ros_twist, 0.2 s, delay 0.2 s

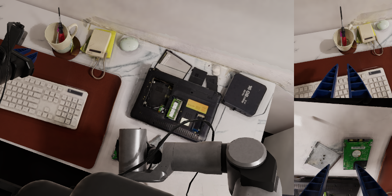R 233 26 52, 12 3 -99, -5 100 2, 57. L 386 417 169, 60 -9 -79, -15 -99 0, 19. Camera 144 -34 1177, 22 7 -97, 32 -95 0

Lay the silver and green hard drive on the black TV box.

right_twist: {linear: {x: -0.004, y: 0.027, z: 0.003}, angular: {x: 0.00, y: -0.08, z: -0.02}}
right_gripper: {position: 0.081}
left_twist: {linear: {x: 0.000, y: 0.000, z: 0.000}, angular: {x: 0.00, y: 0.00, z: 0.00}}
left_gripper: {position: 0.020}
